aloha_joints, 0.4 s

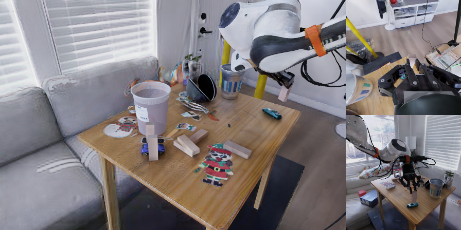R joints 13 0 -16 -116 -43 88 -52, 432 -212 124, -39 -65 -65, -86 52 0, 23. Camera 332 591 434, 48 -70 -52, -82 -57 1
[0.221, -0.006, -0.280, -2.026, -0.747, 1.530, -0.902, 0.27]

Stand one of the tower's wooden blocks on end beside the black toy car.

[0.225, 0.020, -0.274, -2.112, -0.864, 1.583, -0.871, 0.00]
